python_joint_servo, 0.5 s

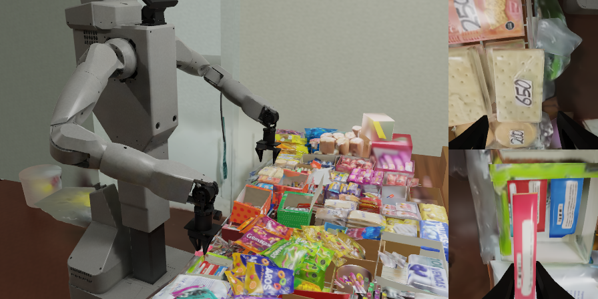R joints -41 -59 62 83 17 -16 75, 548 -408 124, -7 0 -100, 99 9 -7, 18. L joints -2 66 -24 -103 -18 21 69, 416 420 123, 0 -9 -100, -100 -3 0, 63. Torso joints -298. Base. Camera 1216 -1494 933, -45 83 -34, 88 48 0
right.servo_j([-0.708, -1.027, 1.079, 1.447, 0.299, -0.271, 1.306])
right.gripper.move(0.018)
left.servo_j([-0.031, 1.157, -0.414, -1.794, -0.307, 0.367, 1.208])
left.gripper.move(0.063)
torso.move(-0.298)
base.move(0.000, 0.000, 0.000)

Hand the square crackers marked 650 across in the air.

right.servo_j([-0.708, -1.014, 1.102, 1.427, 0.349, -0.295, 1.305])
right.gripper.move(0.013)
left.servo_j([-0.018, 1.147, -0.432, -1.764, -0.332, 0.344, 1.200])
left.gripper.move(0.065)
base.move(0.000, 0.000, 0.001)
